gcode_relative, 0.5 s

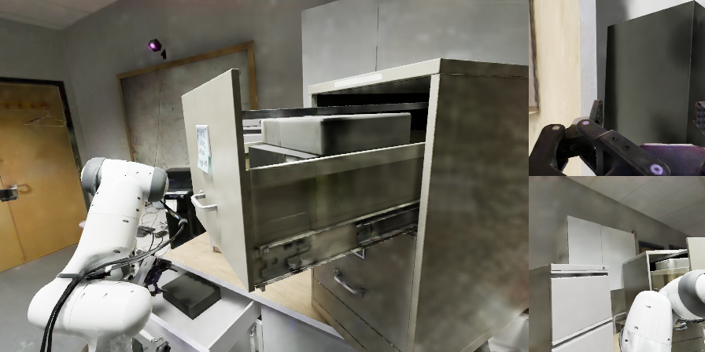R 411 338 -5, 69 -37 -63, -66 3 -75, 88. Camera -179 -588 690, 80 55 -23, 55 -83 -5

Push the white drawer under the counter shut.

G91 G1 X0.8 Y-0.3 Z-1.5 A-0.1 B0.3 C0.1 S87.2
